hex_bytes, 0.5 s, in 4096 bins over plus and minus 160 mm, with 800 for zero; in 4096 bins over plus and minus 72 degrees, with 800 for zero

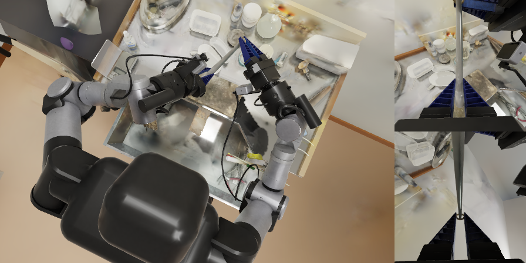R 134 708 341, -54 0 84, -65 -64 -41, 20. L 46 821 286, 72 51 47, 54 0 -84, 19. Camera 968, 0 99 11, 100 0 0

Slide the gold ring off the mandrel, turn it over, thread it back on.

A827FD800800802804FFF800800800800800800FFF
